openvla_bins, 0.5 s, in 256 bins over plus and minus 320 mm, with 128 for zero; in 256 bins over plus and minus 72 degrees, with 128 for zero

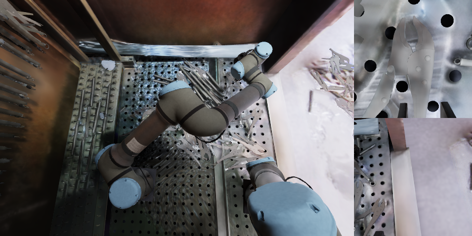R 676 -35 429, 10 -25 96, 99 8 -8, 87. L 417 -257 983, 6 16 98, 81 -58 5, 36. Camera 985, -4 -24 -97

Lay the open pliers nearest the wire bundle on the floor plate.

128 128 128 128 128 128 253 128 130 144 128 128 128 106
